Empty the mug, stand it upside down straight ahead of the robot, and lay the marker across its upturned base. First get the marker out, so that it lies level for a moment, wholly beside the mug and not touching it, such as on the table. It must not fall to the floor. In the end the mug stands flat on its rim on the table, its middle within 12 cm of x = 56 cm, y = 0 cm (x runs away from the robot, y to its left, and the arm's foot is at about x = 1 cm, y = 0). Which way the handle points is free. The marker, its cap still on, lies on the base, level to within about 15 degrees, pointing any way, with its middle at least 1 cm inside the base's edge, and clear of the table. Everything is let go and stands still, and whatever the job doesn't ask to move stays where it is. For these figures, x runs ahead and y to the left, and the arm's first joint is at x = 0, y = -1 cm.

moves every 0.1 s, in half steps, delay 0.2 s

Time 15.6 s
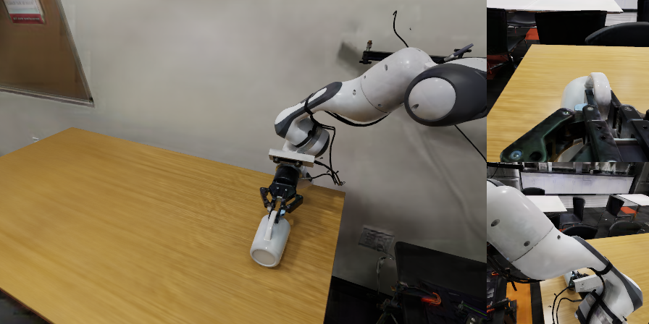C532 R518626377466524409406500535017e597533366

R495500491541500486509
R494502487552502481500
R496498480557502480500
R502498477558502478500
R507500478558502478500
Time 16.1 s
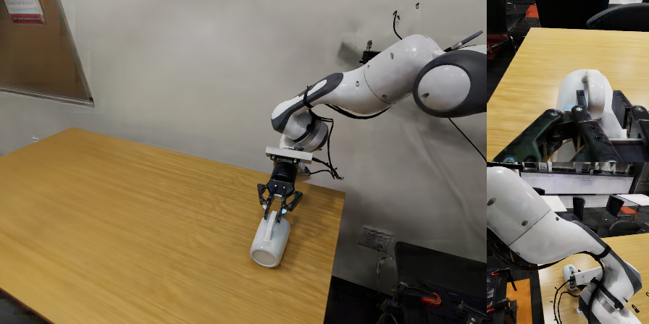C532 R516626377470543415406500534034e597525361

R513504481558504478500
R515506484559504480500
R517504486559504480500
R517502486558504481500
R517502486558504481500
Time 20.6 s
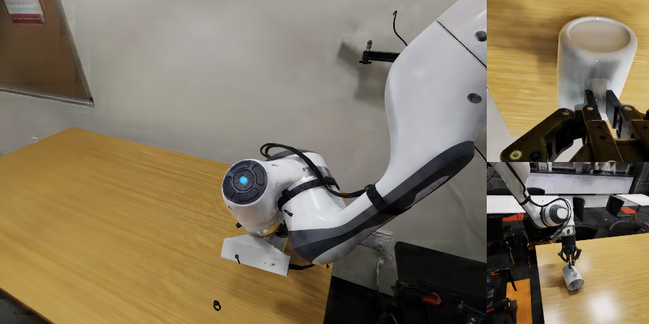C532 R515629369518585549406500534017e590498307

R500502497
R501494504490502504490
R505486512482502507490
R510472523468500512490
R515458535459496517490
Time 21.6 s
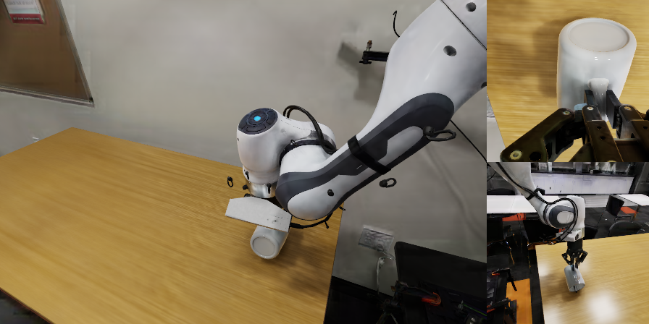C532 R517626378511597521408502538017e596495315

R514468525465494517490
R513470524466494516490
R511472519468494515490
R508474509466494513490
R501476502465494515490
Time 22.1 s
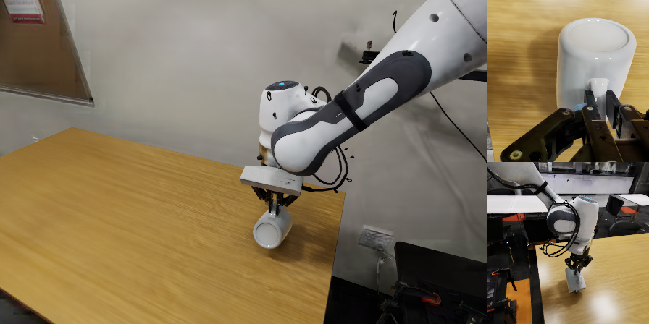C532 R520623383499600498407500538017e600495322

R494480490465494515490
R489484481465494515490
R485486468465494515490
R483486459464494513490
R477484446462494514490
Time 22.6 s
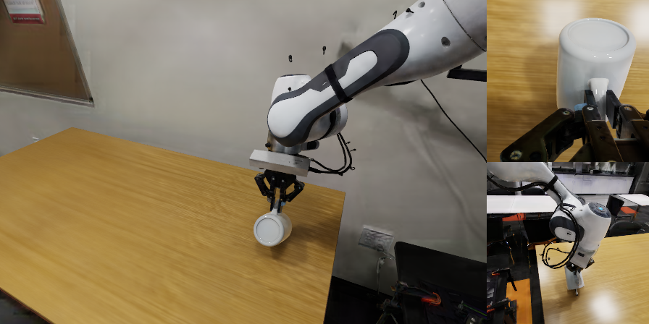C532 R519622381490597476407500537017e600496326

R473482436459496517490
R470484423456496517490
R469484416455496518490
R479484439465496515490
R477492437465496515490
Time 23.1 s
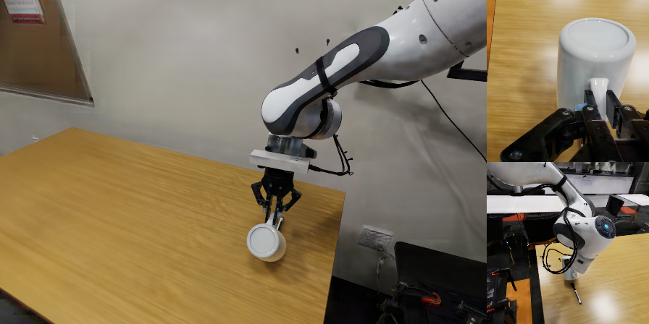C532 R514623368482586452407500536017e598498330

R476498433461496516490
R482494446468496512490
R484506451466496513490
R485510455466498513490
R486510459466498513490
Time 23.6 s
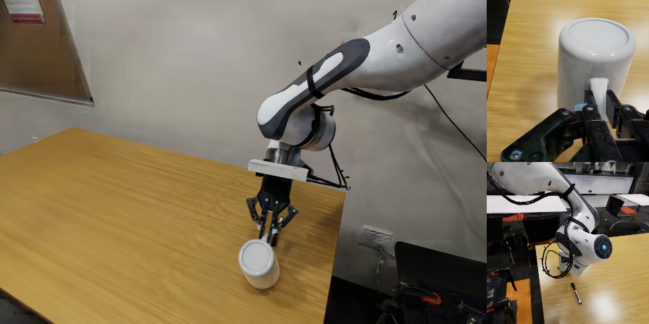C532 R510626356476573436407501536017e595503334

R489514470469498513490
R493512480471498512490
R495508486475498511490
R498508489478496508490
R498508489481496509490
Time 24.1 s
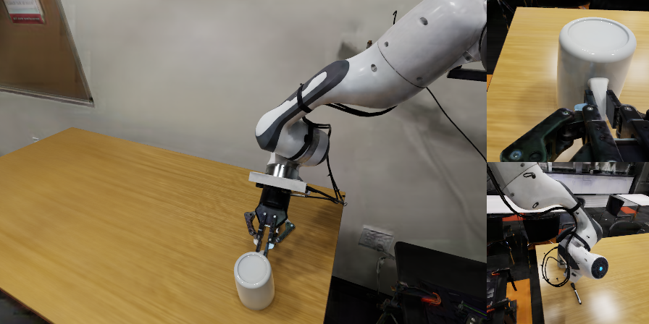C532 R508631350471558424407500536017e591509340

R499506490484496506490
R499506490486496505490
R501508492488496505490
R502508493490498504490
R503506495491498502490
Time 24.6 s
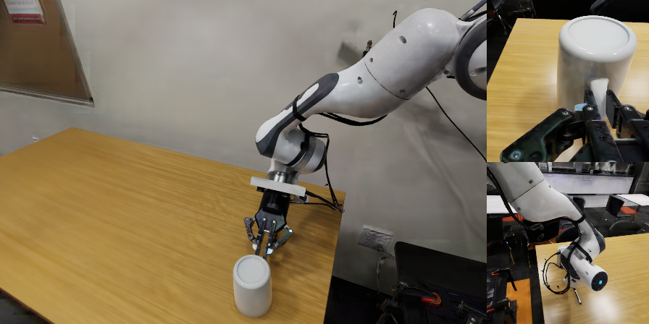C532 R507633349469550419407500536017e589513344

R506502495494498500490
R506500495
R506500495
R506500495
R506500495
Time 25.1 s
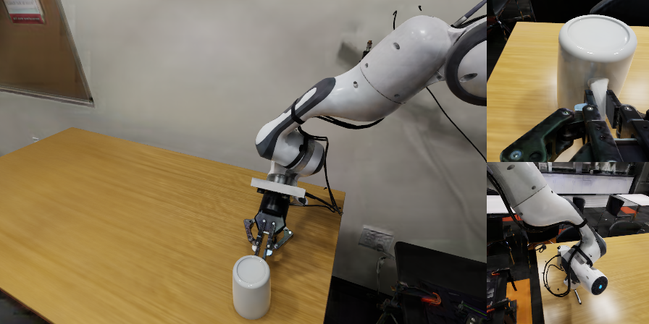C532 R506634349468548418407499536017e589515346

R506500495
R507500496
R506500498
R506500498
R506500498
R507500499
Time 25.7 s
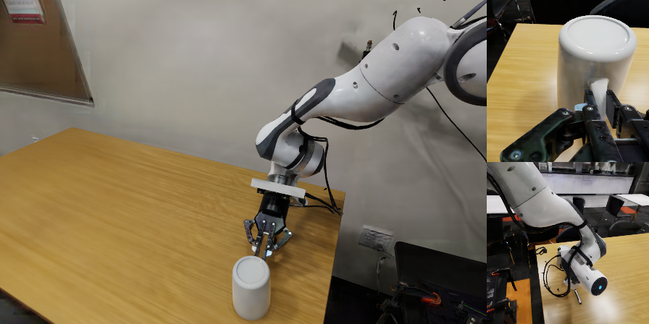C532 R506634348468547418407499536017e589516346

R506500500
R506500500
R504500502
hold
hold
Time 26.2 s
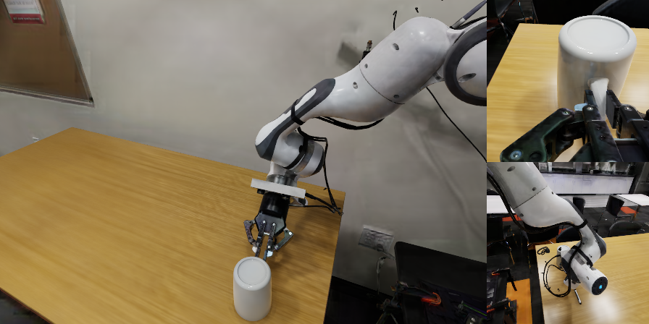C532 R507634348469547417406500535017e589516346

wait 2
R504496510503500500540
R507492518504500499540
R516488542518500493540
R518480564532502488540
R521474582543504486540
R521470588551504485540
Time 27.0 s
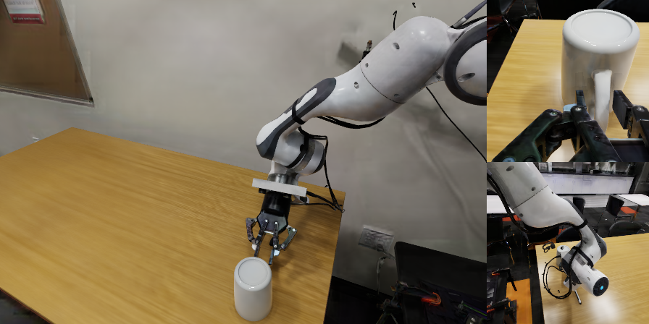C532 R510635352472552419406503534044e590514346

R522476587555504484535
R526484581555502484527
R529494576555502484518
R529500573555502484509
R528506569553504485500
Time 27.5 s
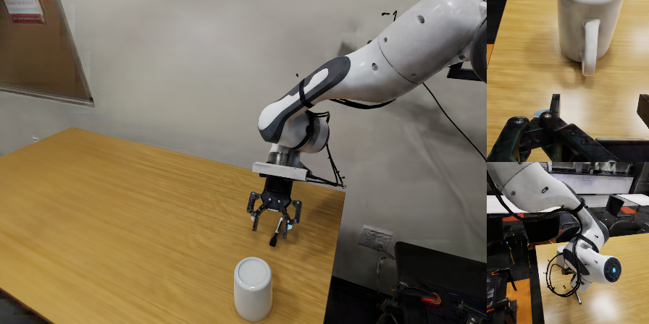C532 R515633370480577439406503535088e593508341

R527510564553504485500
R526514557553502485500
R523516551553502485500
R519520540552502487500
R516522534552502487500
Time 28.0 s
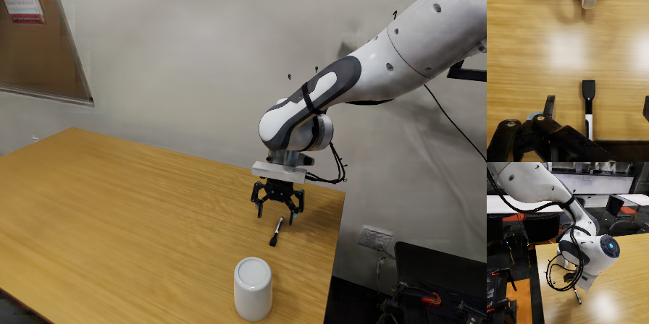C532 R521638385491594468407504537088e592505334

R511530525548502488500
R509532519542500490500
R505528514533500495500
R502530511523500499500
R501526510514500501500
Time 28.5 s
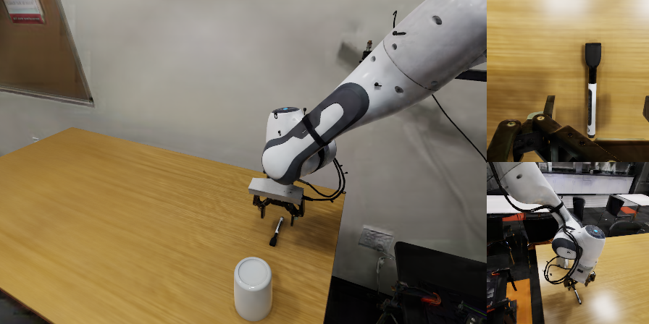C532 R523645390500600494408503539088e588505329

R499522508510498502500
R498516510507498502500
R495514507505498503500
R492512507505498503500
R491512508504498505500
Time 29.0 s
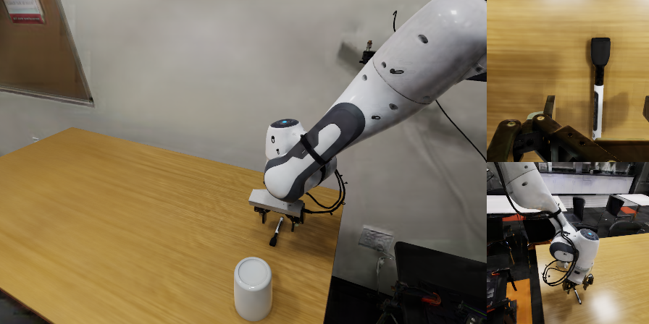C532 R525650391502600498408503540088e585507328

R490510506504498505500
R487506506505498506500
R484502506504498507500
R486498505504498507500
R484496503502498506500
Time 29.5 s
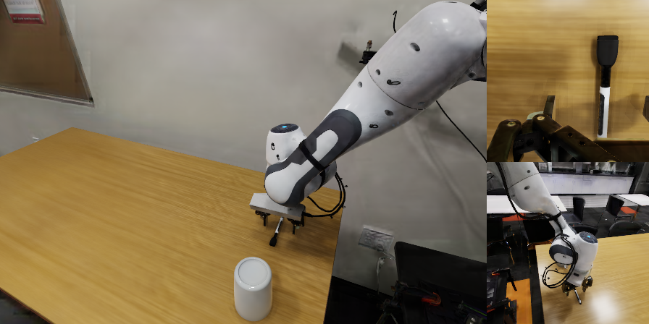C532 R526653391503600499408503540088e584508328

R484494503502498506500
R484494503502498506500
R486494502502498506500
R489496499
R492498497
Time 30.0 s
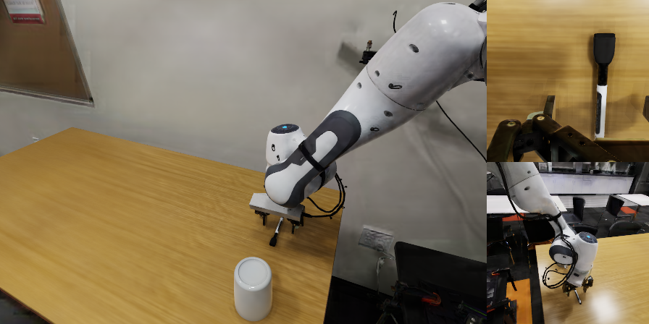C532 R525653392501600500409501540088e584508328

R497498497
hold
hold
R504500502
R504500502
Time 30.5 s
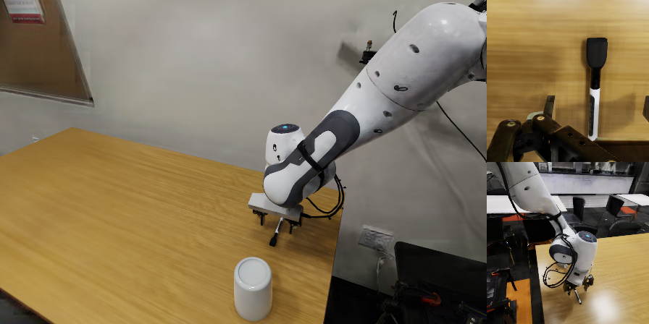C532 R523652392500600500408500539088e584508328

R504500502
hold
hold
hold
hold
hold
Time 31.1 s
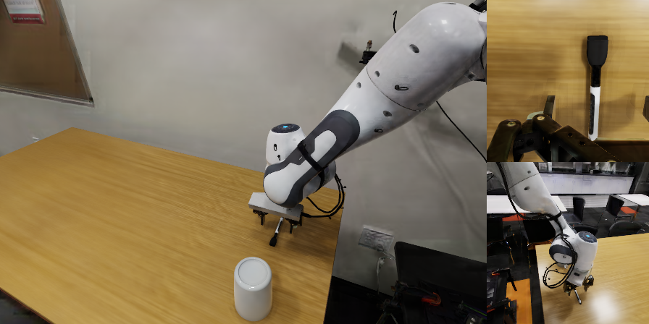C532 R523652392500600500408500539088e584508328

R503500495500496500460
R505502493500492500460
R505500496500494500460
R503500497500496500460
R500498497500498500460
R499498498500498500460
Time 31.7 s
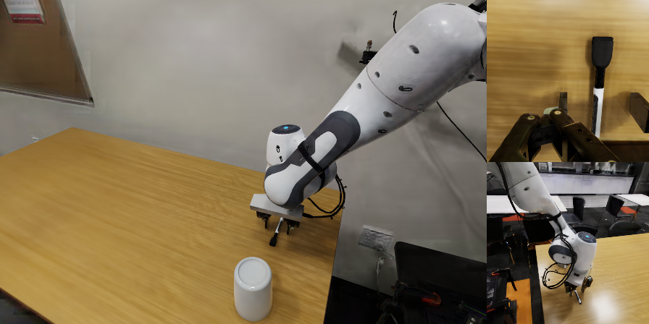C532 R524653392500600500407500537056e584508328

R499496498500498500460
R500496500500500500462
R500498500500500500472
R502498499500500500481
R502498499500500500490
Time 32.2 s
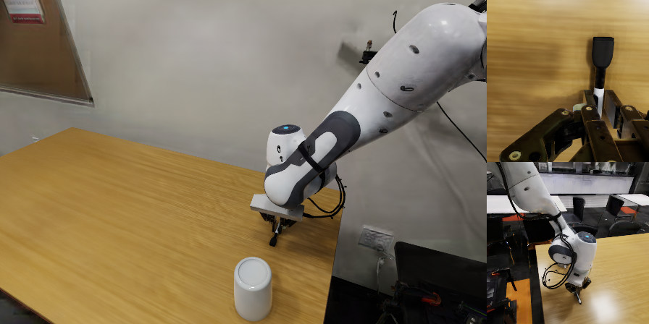C532 R524653392500600500407500536010e584508328

R502498499500500500491
R500472497500500500491
R500446497
R498406489
R501374480
R497358457
R494356439
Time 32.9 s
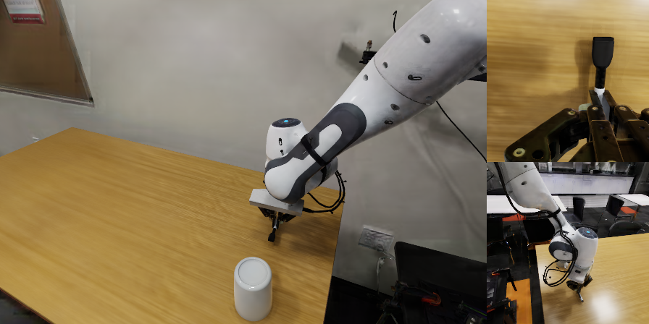C532 R522644392499600502406499534009e588504325

R488374413497504497491
R482394397497504497491
R482424394497506497491
R483448398499506496491
R486464411499506496491
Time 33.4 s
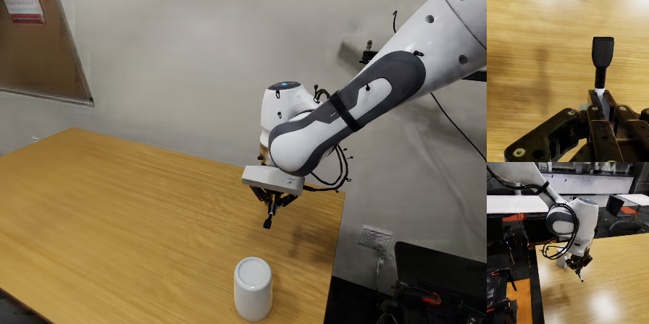C532 R516621378498600501406498534009e599494318

R485474415499506496491
R482480415499506496491
R479484415499504496491
R479488412500504494491
R478494411500504494491
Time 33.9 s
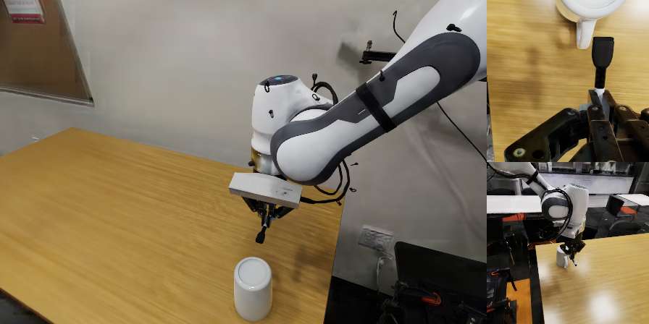C532 R511616361498600500406498534009e604491313

R478496413500506494491
R480504422500506494491
R483510435500506494491
R488514450502506496491
R488516462502506496491
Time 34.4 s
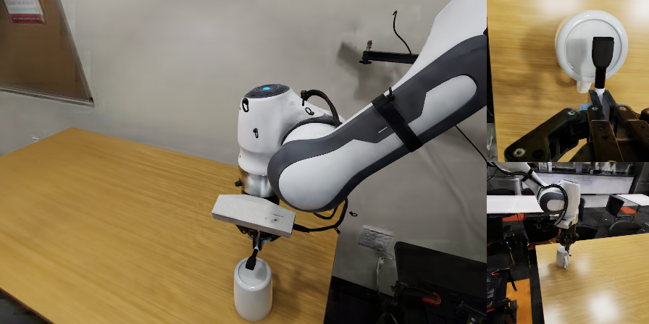C532 R506616346498600500406499534009e604490310

R489516472502504496491
R487516479
R488514486
R488516492502506499491
R488520495502506499491
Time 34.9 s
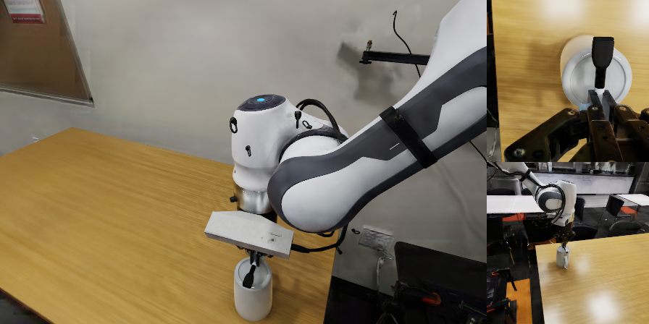C532 R504618337500600499406500534009e603491308

R487524498503506500491
R486526496503506500491
R489524496502506499491
R490518498
R489512499
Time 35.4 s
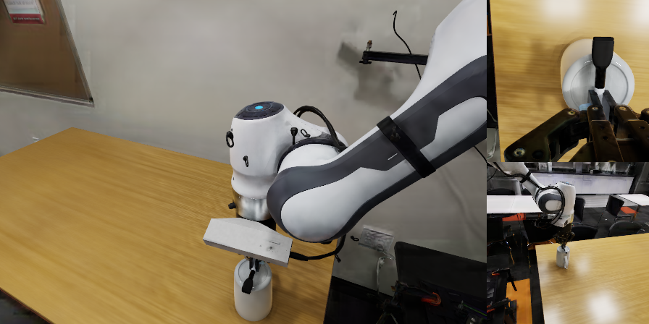C532 R504620336500600500406500534009e602491307

R487508501
R487506501
R487506501
R490504501
R490504501
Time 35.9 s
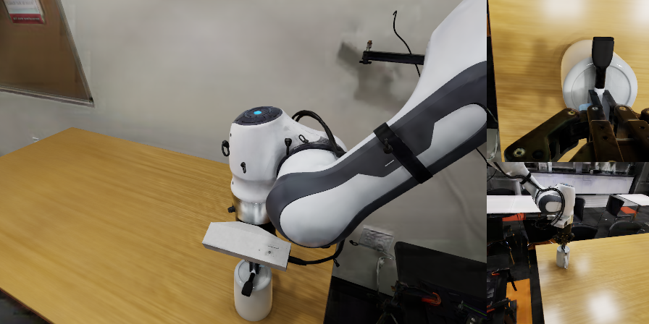C532 R504621336500600500406500535009e601492307

R494502500
hold
hold
hold
hold
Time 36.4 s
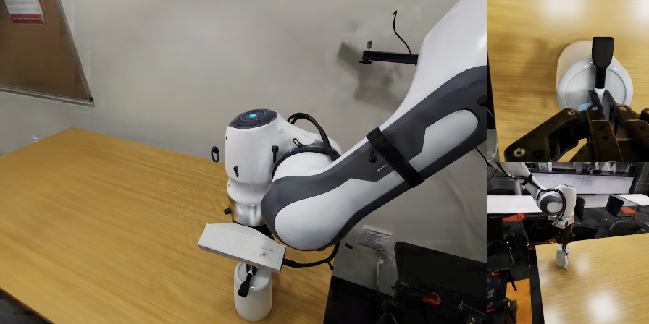C532 R502622336500600500407500536009e599493307

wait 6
R503496500500498500527
R503496500500498500527
R503484500500498500525
R503472500500498500516
R505432506500498500507
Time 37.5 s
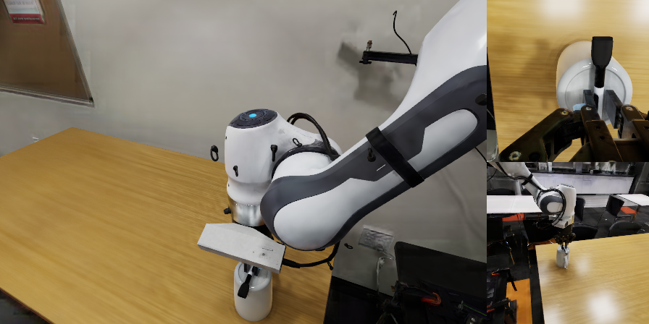C532 R502622336500600500407500537028e600492307

R511394512
R515366527
R523354541
R523394538
R521440530
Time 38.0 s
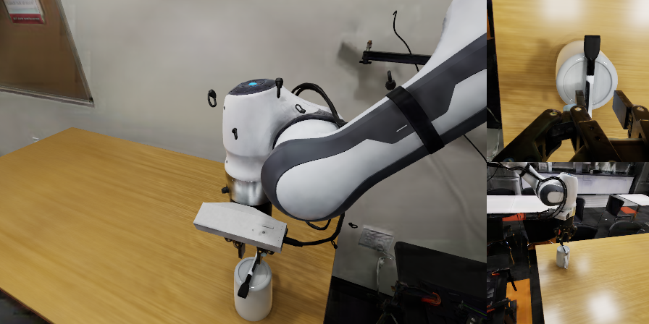C532 R502606337499600499407500536036e606489308

R517480520
R512502516505500496500
R509508513
R504506510
R502504506
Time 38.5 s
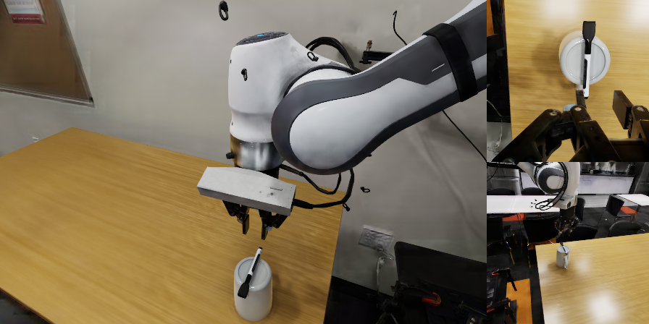C532 R504598340499600500407500536036e612487309

hold
hold
hold
hold
hold
